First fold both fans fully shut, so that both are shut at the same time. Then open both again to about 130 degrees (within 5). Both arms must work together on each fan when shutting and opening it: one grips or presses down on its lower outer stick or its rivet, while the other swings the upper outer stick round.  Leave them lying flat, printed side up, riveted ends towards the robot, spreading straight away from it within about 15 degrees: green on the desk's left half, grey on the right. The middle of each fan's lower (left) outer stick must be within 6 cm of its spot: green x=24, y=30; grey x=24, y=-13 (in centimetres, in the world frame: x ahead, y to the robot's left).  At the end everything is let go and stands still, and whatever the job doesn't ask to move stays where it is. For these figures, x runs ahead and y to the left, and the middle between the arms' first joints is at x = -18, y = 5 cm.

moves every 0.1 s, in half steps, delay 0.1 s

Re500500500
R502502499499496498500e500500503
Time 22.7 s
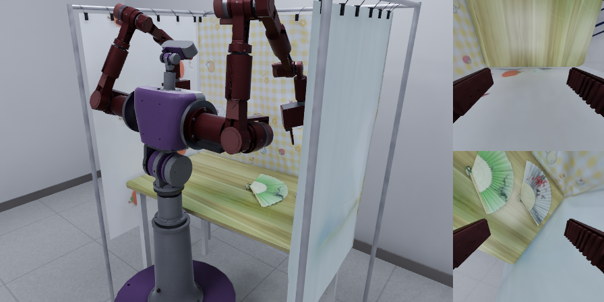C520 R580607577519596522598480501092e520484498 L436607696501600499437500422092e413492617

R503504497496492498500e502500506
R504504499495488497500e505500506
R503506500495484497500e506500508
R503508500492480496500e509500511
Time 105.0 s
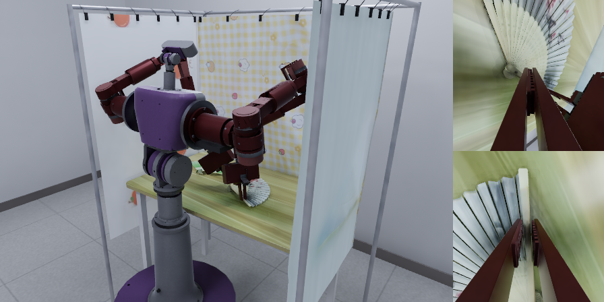C520 R519680591509597477407500463010e577553570 L507670620556580479576440473000e443525664

R507478486501534502500 L550490491
R512488480501538502500e517472470 L554500486
R513498478500540500500e513474476 L551504486
R510510484500534500500 L533514490
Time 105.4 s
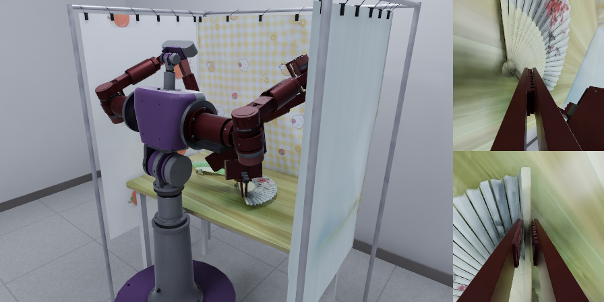C520 R521676587503597476401500486010e580549566 L517667619556580479575440473000e443525663

R508520488500524500500 L519522492
R503524495500510500500 L509522495
R502524499 L505520496
R500514500 L502510499
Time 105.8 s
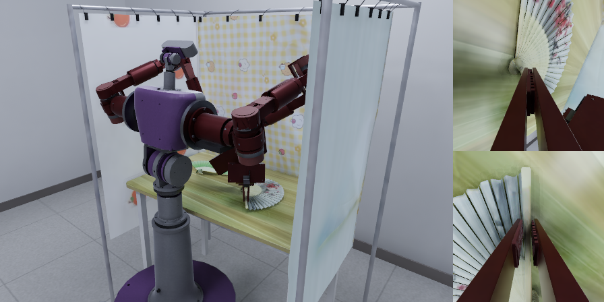C520 R522679585499597476400500501010e582549564 L521670617556580479575440473000e447528662

Re492496506
Re493492504
hold
hold
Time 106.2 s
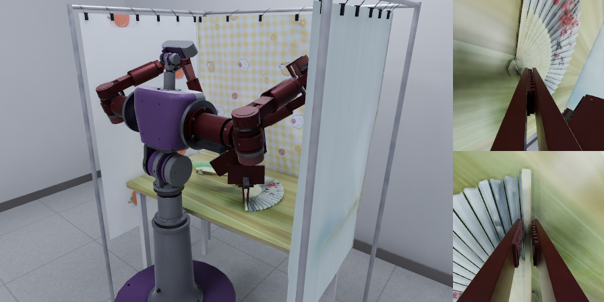C520 R522681584499597476400500501010e581549565 L521672617556580479576440473000e447529662

hold
L507508502
L512516505
L515522505
L516524507
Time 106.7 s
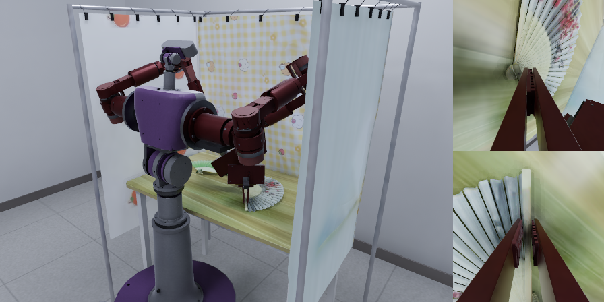C520 R522681584499597476400500501010e581549565 L523674618556580479575440473000e448532663

L508516504
L503510500
L503508500
L500506500
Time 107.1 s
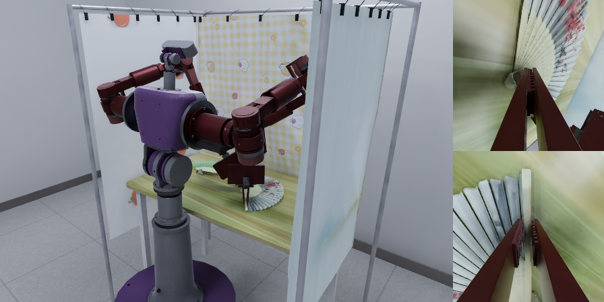C520 R522681584499597476400500501010e581549565 L525677618556580479576440474000e450535664

L500506500
L502506499
L500506500
L500506500
